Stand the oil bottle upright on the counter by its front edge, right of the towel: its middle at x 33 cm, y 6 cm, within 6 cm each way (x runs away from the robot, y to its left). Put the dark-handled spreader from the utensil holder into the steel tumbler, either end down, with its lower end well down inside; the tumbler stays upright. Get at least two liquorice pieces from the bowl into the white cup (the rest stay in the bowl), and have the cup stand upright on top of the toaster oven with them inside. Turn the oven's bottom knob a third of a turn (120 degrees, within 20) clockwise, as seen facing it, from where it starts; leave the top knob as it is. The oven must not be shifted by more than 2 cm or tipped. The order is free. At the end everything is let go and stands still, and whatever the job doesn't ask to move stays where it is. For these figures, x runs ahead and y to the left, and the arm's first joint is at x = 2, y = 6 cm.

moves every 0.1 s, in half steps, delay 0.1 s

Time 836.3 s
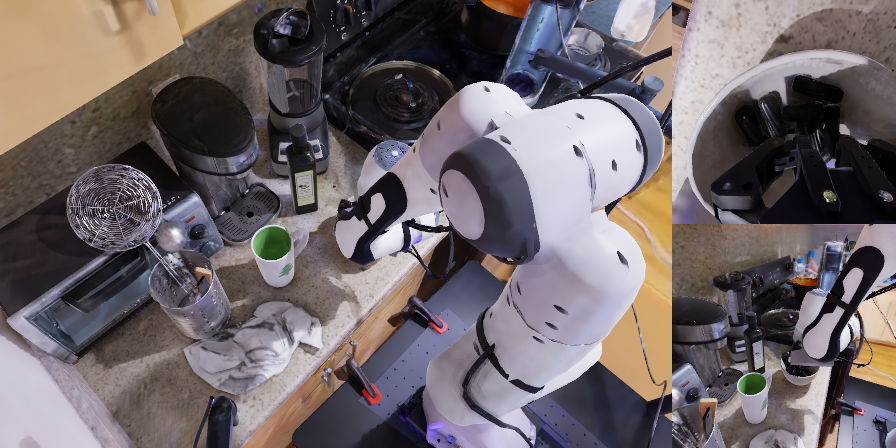C559 R513747392491598516406486531023e549593323

R500502498500500500479
R506504498498502498488
R506504498498502498488
R506504498498500498488
R506504498
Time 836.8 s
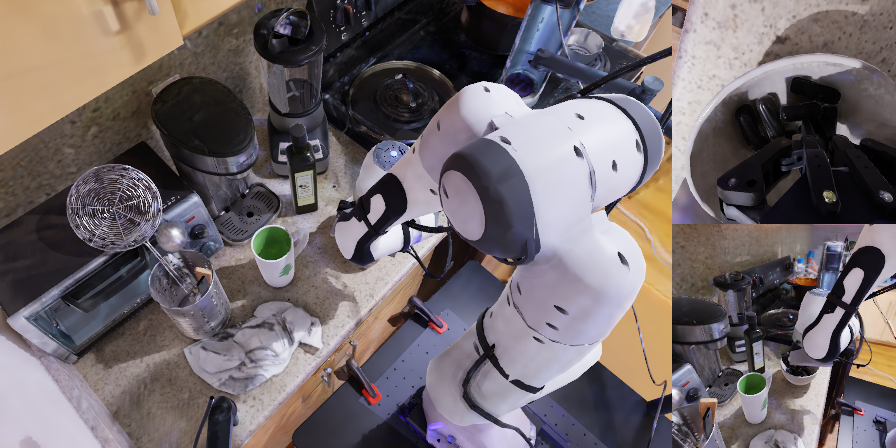C559 R513746392491598517406486532012e550593323

R506504498
R506504498
R506504498
R508494496
R508484496
R511454489
R515422485
R515382481500502500490
R513346481
R503340474504512502490
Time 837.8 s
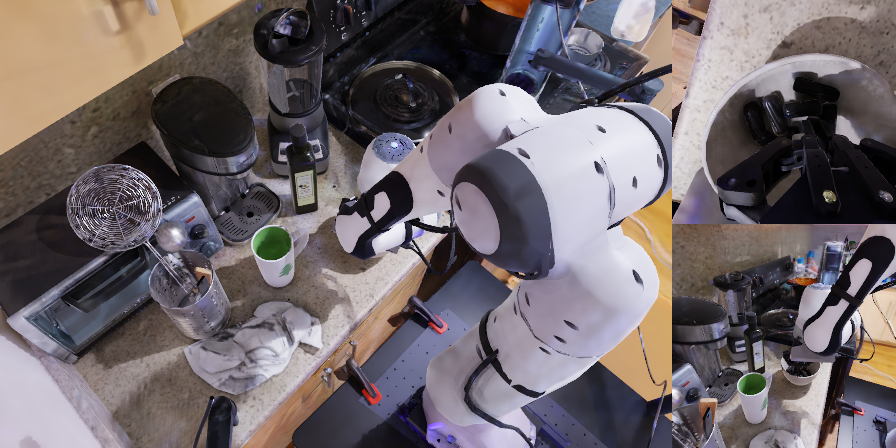C559 R514741390492599513406489533012e552591316

R492348464502522500490
R478374457498534498490
R465400454496542494490
R460416458494546494490
R456422464492550492490
